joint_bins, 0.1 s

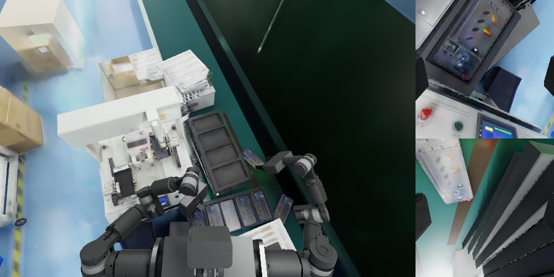R joints 145 -66 59 84 63 -94 -2, 481 -321 161, 26 47 -84, -63 74 22, 86. L joints -136 -112 155 -90 -67 122 26, 211 65 183, -38 0 -93, -74 60 30, 86. Camera 60 12 1284, 46 -1 -89, 0 -100 1

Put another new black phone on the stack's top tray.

126 122 122 112 119 145 115 255 128 128 128 128 128 128 128 255
